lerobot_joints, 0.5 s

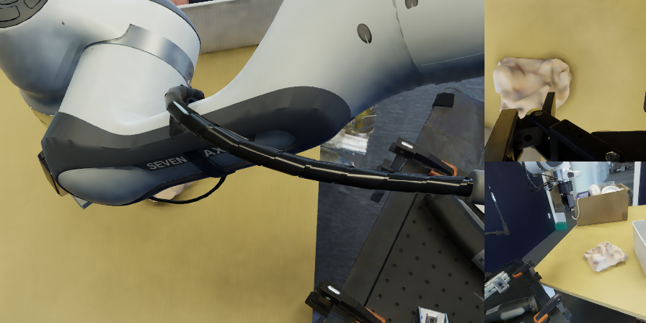R joints 12 35 4 -92 -5 123 37, 659 172 271, -5 -6 -100, 33 94 -7, 86. Camera 352 368 1006, 21 -35 -91, -86 -52 0
{"j1.pos": 11.9, "j2.pos": 34.9, "j3.pos": 3.7, "j4.pos": -91.8, "j5.pos": -4.9, "j6.pos": 123.1, "j7.pos": 36.6, "grip.pos": 100}

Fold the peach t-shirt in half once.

{"j1.pos": 12.5, "j2.pos": 64.1, "j3.pos": -1.6, "j4.pos": -70.4, "j5.pos": -11.8, "j6.pos": 132.4, "j7.pos": 46.7, "grip.pos": 100}
